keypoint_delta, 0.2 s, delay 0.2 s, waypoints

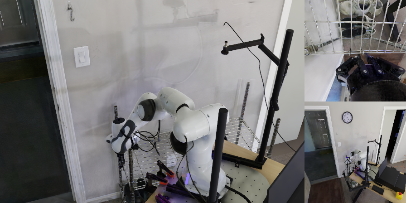R -196 1740 1621, -3 100 -4, 29 -3 -95, 24. Camera 1397, 0 61 79, 100 0 0

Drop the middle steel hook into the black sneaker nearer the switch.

R500498502508499475494500520
